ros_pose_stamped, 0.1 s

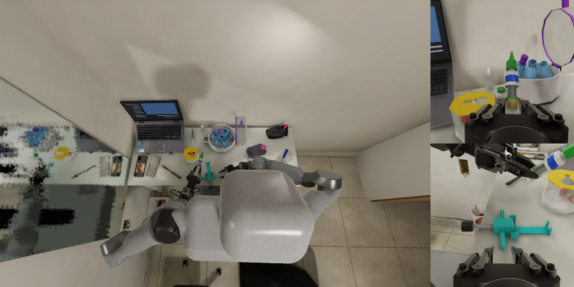R 279 36 42, -11 75 -65, 99 14 0, 32. L 322 174 119, 93 -28 -24, -29 -95 -4, 24. Camera 29 41 1296, 36 2 -93, 2 -100 -2
right_pose: {position: {x: 0.2786, y: 0.0362, z: 0.0417}, orientation: {x: -0.595, y: -0.687, z: -0.274, w: 0.315}}
right_gripper: {position: 0.0319}
left_pose: {position: {x: 0.3223, y: 0.1741, z: 0.1186}, orientation: {x: 0.777, y: -0.130, z: 0.612, w: 0.075}}
left_gripper: {position: 0.0239}

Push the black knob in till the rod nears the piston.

right_pose: {position: {x: 0.2785, y: 0.0362, z: 0.0418}, orientation: {x: -0.595, y: -0.686, z: -0.274, w: 0.316}}
right_gripper: {position: 0.0312}
left_pose: {position: {x: 0.3216, y: 0.1653, z: 0.1142}, orientation: {x: 0.817, y: -0.084, z: 0.564, w: 0.087}}
left_gripper: {position: 0.0000}
